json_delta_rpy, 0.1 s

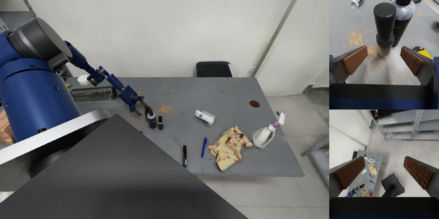R 254 -503 769, 59 2 -81, -51 -76 -39, 75. L 381 544 86, 18 -64 -75, -96 -27 -1, 68. Base. Head 40 52. Camera 6 39 871, 47 41 -78, 65 -76 -1

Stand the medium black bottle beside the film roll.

{"left": {"position": {"x": 1.8, "y": -6.0, "z": -2.7}, "rotation": {"roll": -0.1, "pitch": 0.0, "yaw": 0.0}}}
